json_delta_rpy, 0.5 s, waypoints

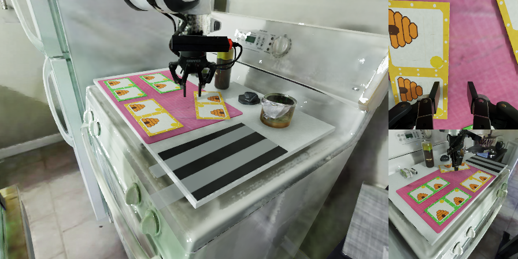R 623 114 89, 3 1 -100, -84 54 -2, 42. Camera 242 -375 348, 53 66 -54, 79 -61 4

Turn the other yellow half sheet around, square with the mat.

{"arm": {"position": {"x": 17.4, "y": -1.6, "z": -32.6}, "rotation": {"roll": -1.5, "pitch": 1.1, "yaw": -1.8}, "grip": 0.48}}
